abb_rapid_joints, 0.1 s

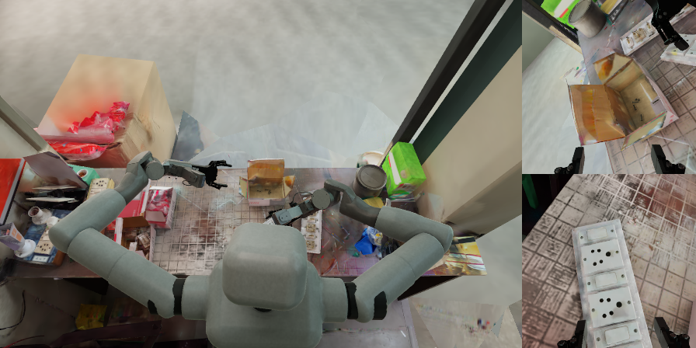R joints 79 55 -100 -113 29 6 48, 300 -29 71, -14 65 -75, 88 43 21, 69. L joints -108 62 129 -89 -40 -39 -37, 455 149 182, 14 -86 -48, -76 21 -61, 69. Camera -122 2 1182, 51 2 -86, 2 -100 0
T_ROB_R: MoveAbsJ [79.1,55.5,-100.3,-112.8,29.0,6.3,47.5], vmax, fine, tool0;
T_ROB_R: g_MoveTo 69.4;
T_ROB_L: MoveAbsJ [-108.0,61.9,129.2,-89.2,-40.4,-38.8,-37.4], vmax, fine, tool0;
T_ROB_L: g_MoveTo 69.4;

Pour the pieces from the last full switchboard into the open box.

T_ROB_R: MoveAbsJ [80.4,59.0,-99.5,-116.2,31.7,14.9,45.1], vmax, fine, tool0;
T_ROB_R: g_MoveTo 69.7;
T_ROB_L: MoveAbsJ [-107.7,60.7,127.4,-87.5,-49.4,-32.0,-46.0], vmax, fine, tool0;
T_ROB_L: g_MoveTo 70.0;
